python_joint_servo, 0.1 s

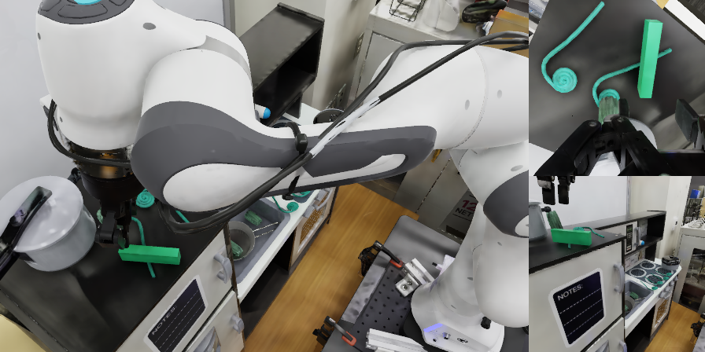R joints 16 13 23 -69 -4 91 5, 528 375 464, 15 11 -98, -51 86 2, 48. Camera 215 506 964, 31 -50 -81, -85 -53 0
arm.servo_j([0.277, 0.224, 0.398, -1.199, -0.069, 1.593, 0.095])
arm.gripper.move(0.048)

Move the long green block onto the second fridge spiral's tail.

arm.servo_j([0.289, 0.211, 0.397, -1.229, -0.091, 1.566, 0.140])
